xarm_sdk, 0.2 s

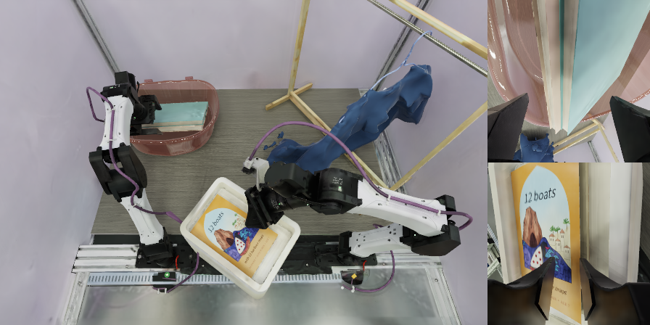R 44 12 282, 9 72 -69, 69 -54 -48, 30. L 459 354 174, 35 3 -94, 93 7 35, 89. Camera -171 22 956, 49 1 -87, -1 -100 -2
right.set_servo_cartesian([43.7, 12.1, 282.2, -145.2, -33.2, 31.2])
right.set_gripper_position(288)
left.set_servo_cartesian([459.2, 353.9, 173.6, 159.3, 0.1, 94.5])
left.set_gripper_position(850)

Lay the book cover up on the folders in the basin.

right.set_servo_cartesian([31.1, 18.8, 294.6, -131.8, -27.4, 26.7])
right.set_gripper_position(281)
left.set_servo_cartesian([459.2, 353.9, 173.6, 159.2, 0.1, 94.5])
left.set_gripper_position(848)
